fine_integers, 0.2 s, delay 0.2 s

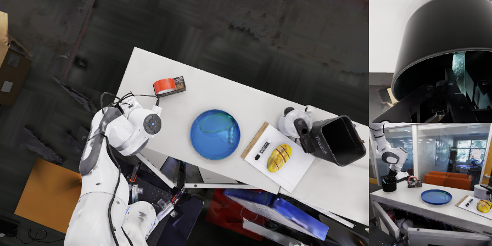R 433 284 66, -9 54 -83, -99 -17 0, 17. Camera 487 -8 1003, 4 2 -100, 44 -90 0
43273,28369,6632,-20587,17407,6184,1702

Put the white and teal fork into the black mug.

43631,28559,6733,-20523,17341,6287,33
